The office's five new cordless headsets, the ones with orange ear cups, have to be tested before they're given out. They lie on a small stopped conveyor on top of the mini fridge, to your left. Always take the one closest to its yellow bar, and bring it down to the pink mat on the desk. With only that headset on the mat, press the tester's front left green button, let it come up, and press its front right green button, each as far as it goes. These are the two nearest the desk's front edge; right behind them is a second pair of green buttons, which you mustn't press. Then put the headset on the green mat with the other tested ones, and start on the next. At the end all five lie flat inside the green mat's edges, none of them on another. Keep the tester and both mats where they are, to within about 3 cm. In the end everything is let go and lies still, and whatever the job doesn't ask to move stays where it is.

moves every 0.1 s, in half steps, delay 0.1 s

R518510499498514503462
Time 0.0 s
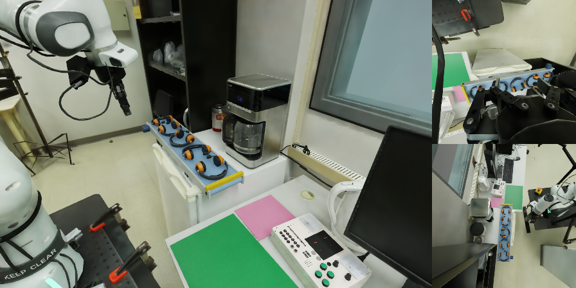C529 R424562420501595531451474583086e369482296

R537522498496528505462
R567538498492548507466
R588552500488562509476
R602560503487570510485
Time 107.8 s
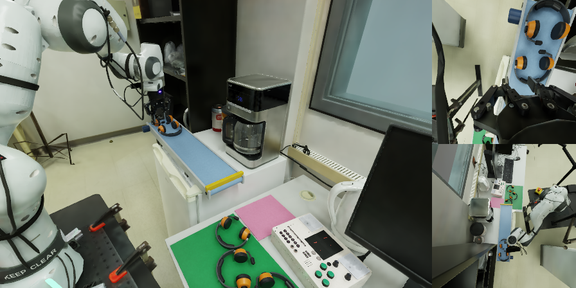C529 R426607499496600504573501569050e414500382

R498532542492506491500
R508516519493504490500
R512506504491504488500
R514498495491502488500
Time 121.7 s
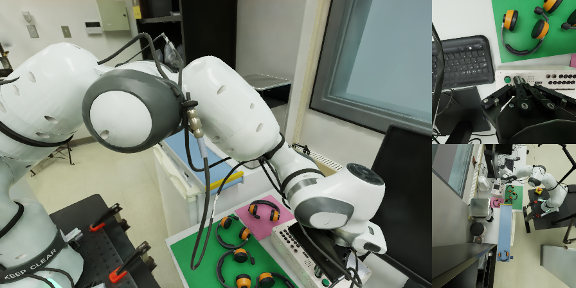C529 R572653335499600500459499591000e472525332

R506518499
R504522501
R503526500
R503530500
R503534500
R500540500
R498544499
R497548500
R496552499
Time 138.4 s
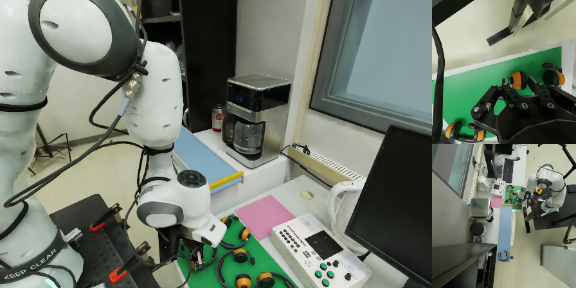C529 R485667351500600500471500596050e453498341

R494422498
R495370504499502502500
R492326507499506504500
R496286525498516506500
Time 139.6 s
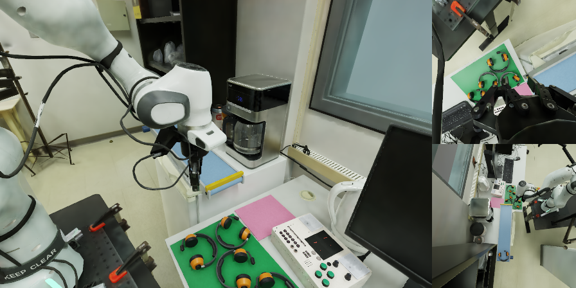C529 R482606384499600504501496600050e404473328

R393500695497536513500
R399504697497538513500
R403506698497538513500
R406506700496538515500
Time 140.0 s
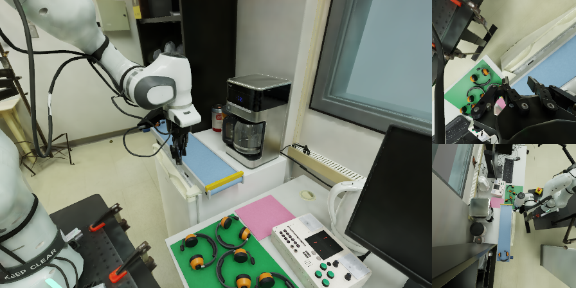C529 R464605418497600506521494598050e405474337

R407508703495538514500
R407508706495538514500
R407510706495538514500
R411512704494536511500
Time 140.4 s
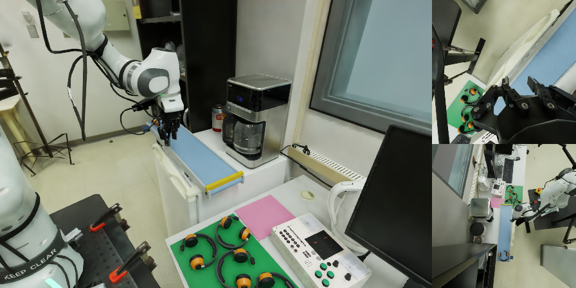C529 R449604448493599510539493592050e411478349

R415512702493536510500
R418514705491534508500
R420514706490534507500
R420516709491536505500
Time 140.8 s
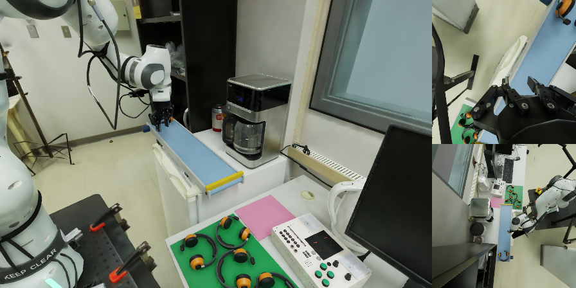C529 R436603474490599512553495585050e414485363

R422518710491536505500
R423520708490536503500
R427520706492534501500
R437532684491528498500
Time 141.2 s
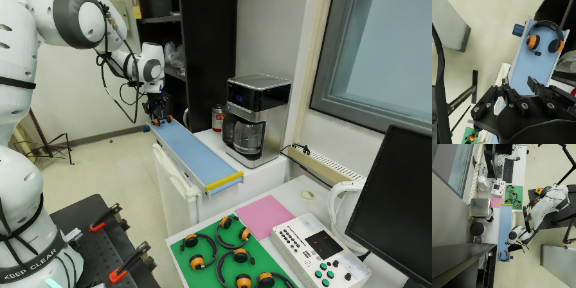C529 R420603507487598514568499573050e414502383

R444542664491520495500
R463550623491512495500
R478550591492508494500
R494538556493504492500
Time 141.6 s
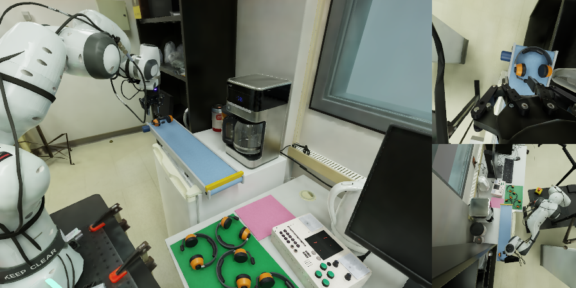C529 R412608524485598514573501568050e411518395

R504522531495502491500
R507510513495502491500
R505502504493502490500
R504500498493502490500
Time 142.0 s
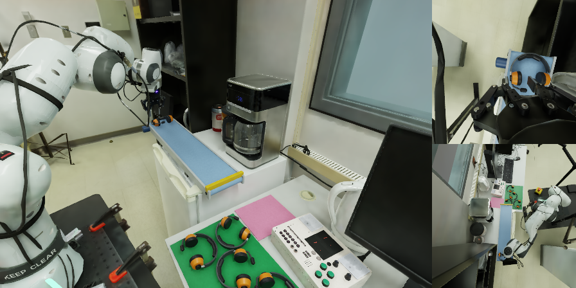C529 R412610527485598515573501568050e410525399

R501502496493500490500
R500504497493500492500
R500506497496500495500
R503506500
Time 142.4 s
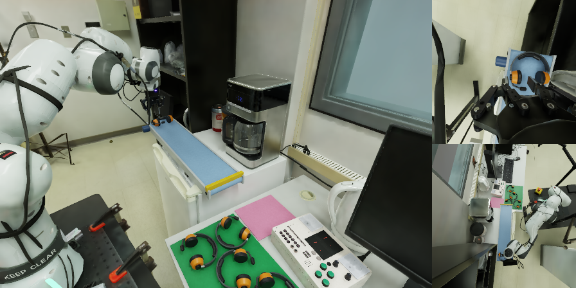C529 R412610527489599512574500568050e409527400

R506504499
R504500498
hold
hold
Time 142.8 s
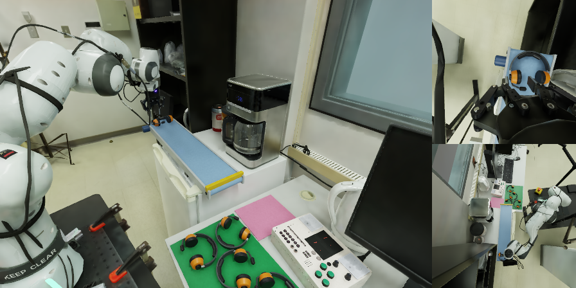C529 R413611527490599511574500568050e409527400

hold
hold
hold
hold
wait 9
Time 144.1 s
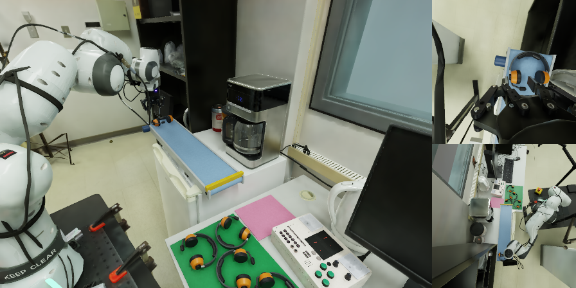C529 R413610527490599512574500568050e409527400

hold
hold
hold
hold
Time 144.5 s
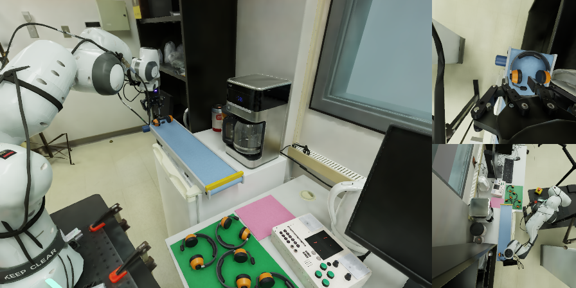C529 R412610526490599511574500568050e409526400

hold
hold
R502520501
R500538500
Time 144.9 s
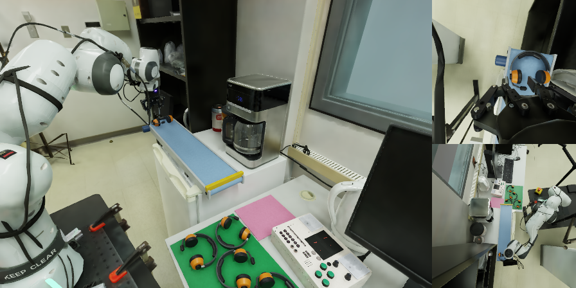C529 R413611527490599512574500568050e409527400

R500558500
R500572503
R501570506
R502564507
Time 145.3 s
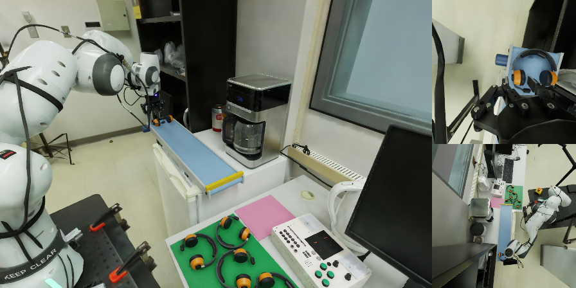C529 R412619525489599511574501567050e409528400

R503544510
R504526511
R504514511
R504508511
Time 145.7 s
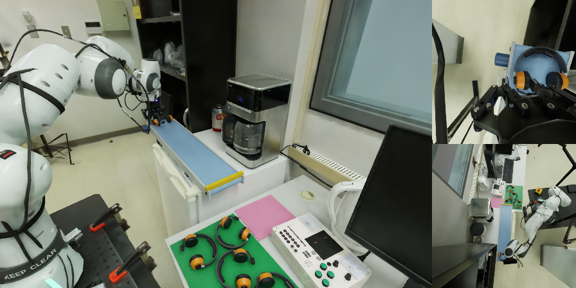C529 R412623525489599511574501567050e409530401

R504508511501500498460
R504508511501500498460
R504506511501500498460
R503506510500500500463
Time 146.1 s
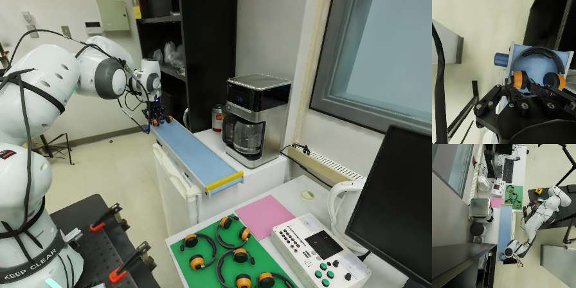C529 R412623526489599511574500567035e409530401

R501498508500500500465
R501492506500500500465
R499460502498500499465
R498430499
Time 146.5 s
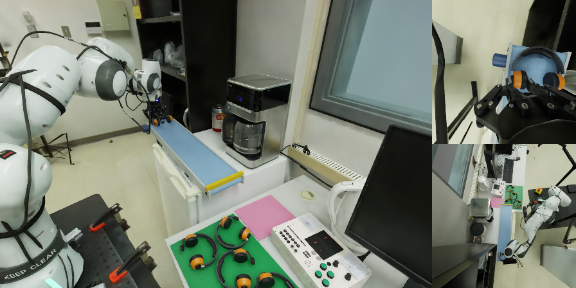C529 R413622527489599512574500567035e410530401

R527406465497492500490
R552390429497486500490
R593406372497476500490
R621430323493468502490
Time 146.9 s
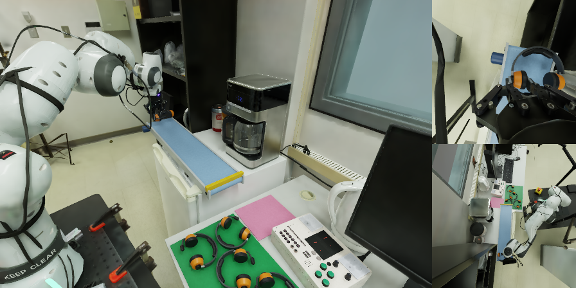C529 R420612525490599513570497572035e413523397

R634452290493462502490
R633466275495458504490
R623470272498458503490
R615472273498458503490
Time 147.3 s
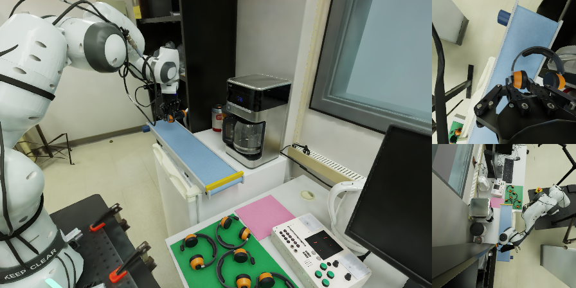C529 R445608500488599508554500584035e422506384

R611470277500456503490
R609468283502456501490
R608468291502456501490
R610468295502458501490
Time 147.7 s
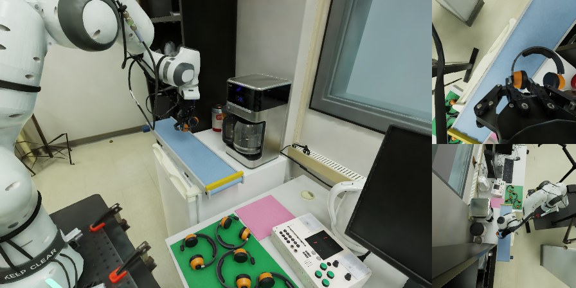C529 R468607470486599505534501594035e427494369

R611470297502458501490
R612470299500458503490
R611470300500456503490
R612470306499456504490
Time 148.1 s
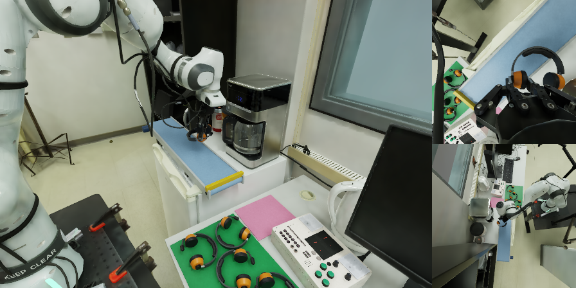C529 R490605443486599502513500599035e431488358

R616472314499456504490
R621474320498456503490
R633476330499456502490
R646478340496456502490
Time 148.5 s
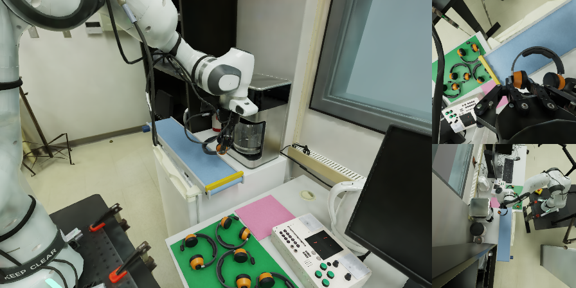C529 R511604416485599500492498600035e436487350

R662482355496456502490
R675490367496454502490
R686498376496454502490
R694504379493454502490
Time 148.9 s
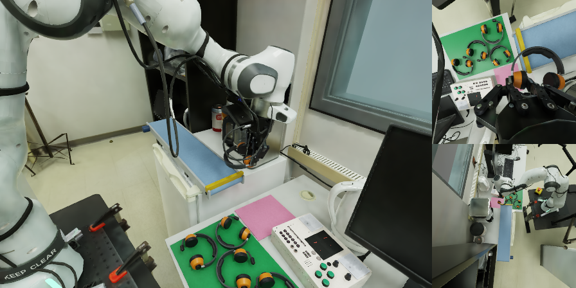C529 R536601394487599498471498596035e445493346

R654552437493464502490
R616600494495476504490
R563628546495486504490
R528634572492490504490
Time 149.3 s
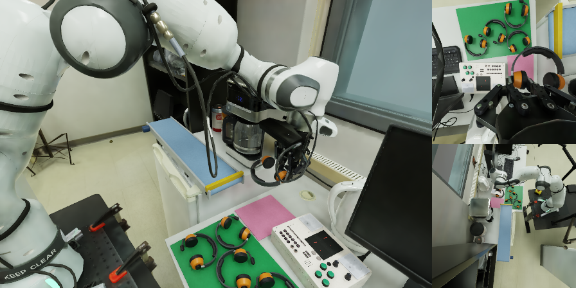C529 R555615387486599496457497590035e459508348

R516602568494494501490
R513566555494498498490
R515524529495502496490
R514498511495504496490
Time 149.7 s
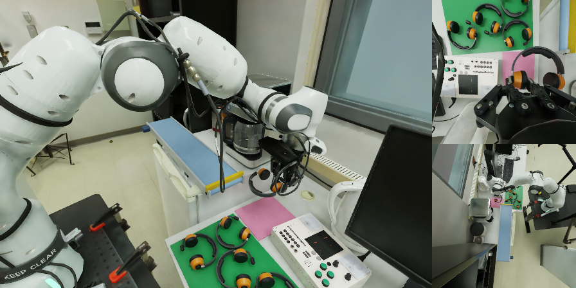C529 R555628396484599495454497589035e464518353

R513484500495504496490
R511482496495504496490
R506484495495504496490
R505488494494504498490
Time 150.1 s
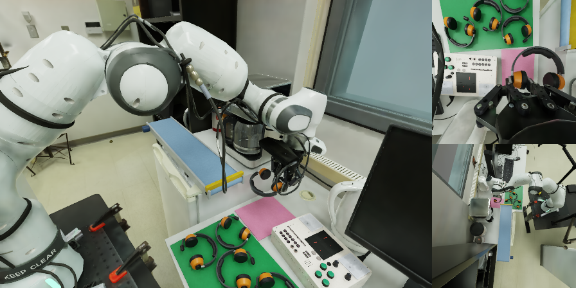C529 R557628396486599494454498589035e464519353

R501490496
R497492498
R496494499
R493494500
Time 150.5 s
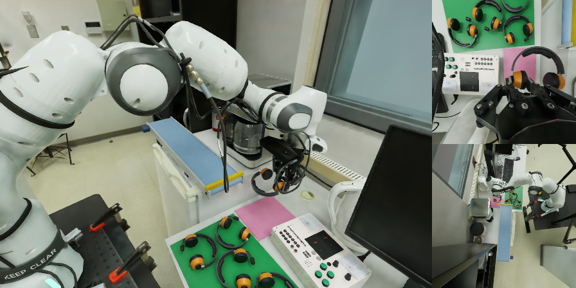C529 R557627396487599493455500589035e464519353

R494496498
R497496498
R497498498
hold
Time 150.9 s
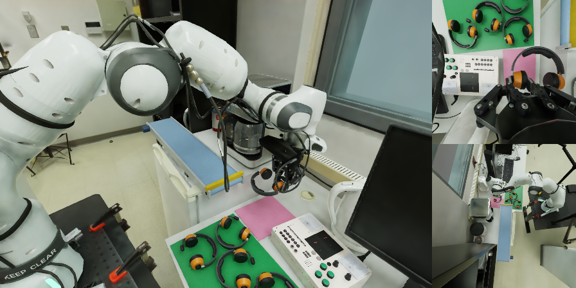C529 R557627396486599493456500590035e464520353

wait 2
R499518502
R499538504
R500582510500496500490
R501622516
R507654520501494498490
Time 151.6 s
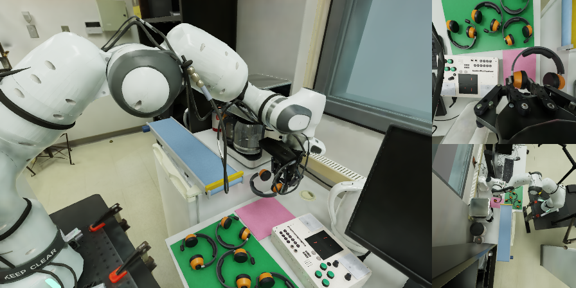C529 R555635396484598492455500589035e466524354

R513668525502492497490
R520650523502492494490
R521626521502492494490
R524602518502494494490
